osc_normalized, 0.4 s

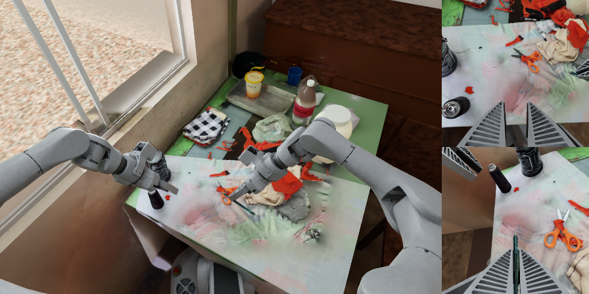R 466 -41 163, 0 57 -82, 78 -51 -36, 7. L 492 176 194, 15 -44 -88, -48 -81 33, 34. Camera -5 10 1025, 63 -2 -78, -6 -100 -2

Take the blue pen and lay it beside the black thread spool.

[0.136, 0.084, 0.046, 0.105, 0.143, -0.400, 0.94, -0.054, -0.227, 0.031, -0.173, 0.035, 0.254, 0.40]
